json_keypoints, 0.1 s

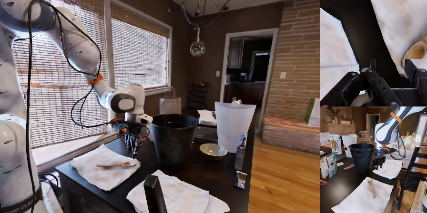R 424 -2 138, -8 4 -100, 18 98 3, 49. Camera 7 -598 541, 70 68 -22, 70 -72 1
{"arm": {"points": [432.7, -7.3, 257.6, 417.3, -36.0, 137.0, 430.1, 32.1, 139.1]}}

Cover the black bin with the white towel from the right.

{"arm": {"points": [422.8, -70.8, 257.9, 421.3, -104.2, 137.6, 419.2, -35.4, 138.2]}}
